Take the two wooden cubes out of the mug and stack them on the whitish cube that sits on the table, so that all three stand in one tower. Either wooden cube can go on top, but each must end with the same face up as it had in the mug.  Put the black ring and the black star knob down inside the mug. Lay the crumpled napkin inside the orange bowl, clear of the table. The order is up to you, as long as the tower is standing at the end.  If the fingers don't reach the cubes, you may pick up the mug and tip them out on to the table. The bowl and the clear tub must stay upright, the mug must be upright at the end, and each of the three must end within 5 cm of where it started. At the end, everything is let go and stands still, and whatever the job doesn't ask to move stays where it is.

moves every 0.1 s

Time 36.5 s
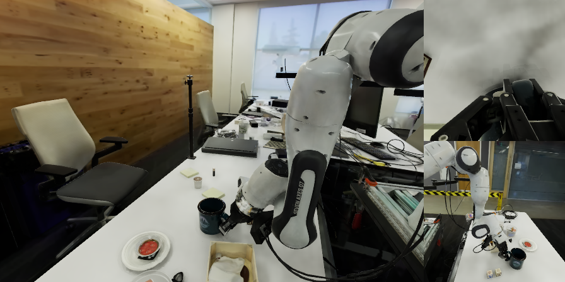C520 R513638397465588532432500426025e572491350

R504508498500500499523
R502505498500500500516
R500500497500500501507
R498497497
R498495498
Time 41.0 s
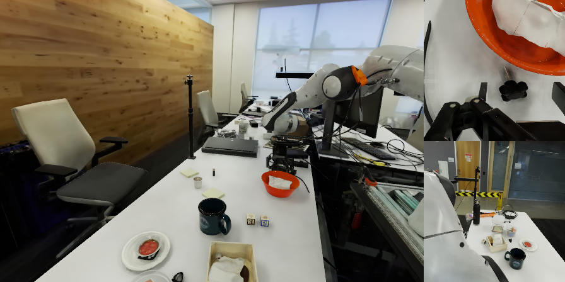C520 R591637490495584446400498506076e620511432

R507507501501502497500
R507507500501502497500
R507507499500501497500
R507506499
R506505500
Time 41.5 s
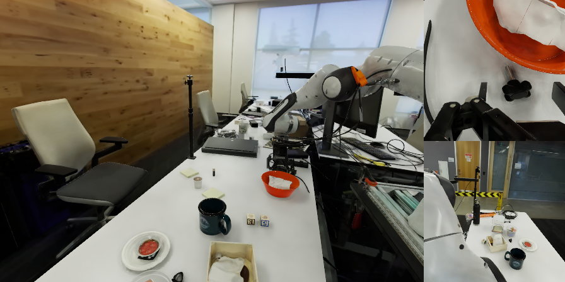C520 R592639490495584447400499508076e620511432

R504503501
R502501501
hold
hold
hold
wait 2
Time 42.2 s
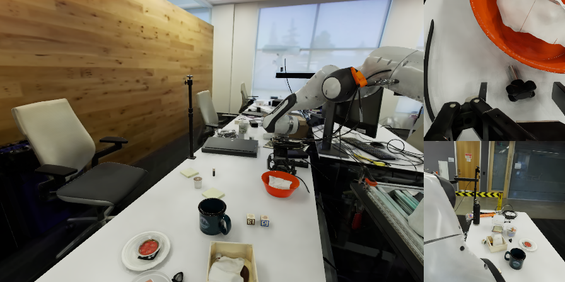C520 R593639490496585447400500507076e620511432

hold
hold
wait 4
R500500500500500500460
R500500500500500500460
R500500500500500500460
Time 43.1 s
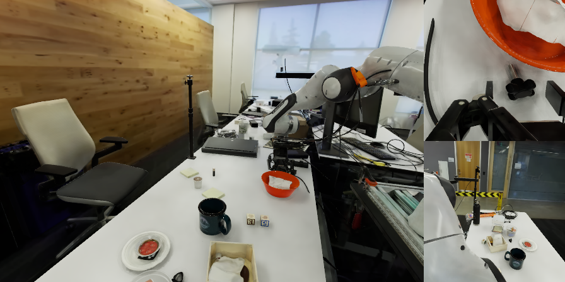C520 R593639490496585447400500507064e620511432

R500500500500500500460
R500500500500500500460
R500500500500500500460
R500500500500500500465
R501501498499500500466
